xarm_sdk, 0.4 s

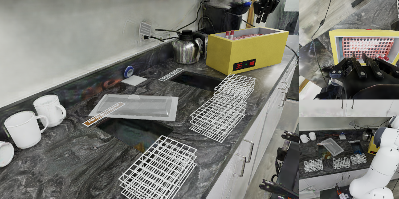R 523 -441 223, 12 -5 -99, 36 93 -1, 32. Camera 105 671 414, 66 -57 -49, -68 -73 -7
arm.set_servo_cartesian([522.9, -441.4, 223.5, -179.6, 7.5, 158.9])
arm.set_gripper_position(308)

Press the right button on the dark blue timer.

arm.set_servo_cartesian([542.4, -398.0, 241.0, -180.1, 15.7, 157.9])
arm.set_gripper_position(305)
